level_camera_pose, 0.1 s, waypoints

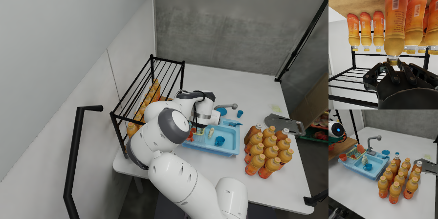R -22 813 730, -88 19 43, -44 1 -90, 32. Camera 1152, 0 76 65, 100 0 0
R495703433412519543456501410032

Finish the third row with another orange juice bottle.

R501698430411517543457500410000
